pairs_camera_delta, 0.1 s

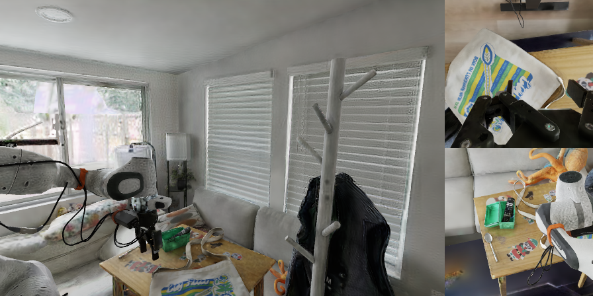R -256 378 835, 6 100 5, -71 1 70, 80. Camera 635, 2 -99 -12

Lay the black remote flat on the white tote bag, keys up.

position x=+18 y=-15 z=+87 rotation rx=+0.5 ry=+6.1 rz=+2.5 grip=-3
